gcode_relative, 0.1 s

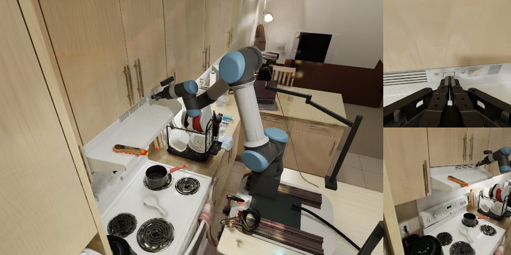R 711 -77 744, 90 -13 -42, -14 -99 0, 1. Camera 6 1056 1392, 32 -77 -55, -93 -38 0

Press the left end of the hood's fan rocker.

G91 G1 X0.8 Y0.0 Z0.1 A0.0 B0.0 C0.0 S0.0
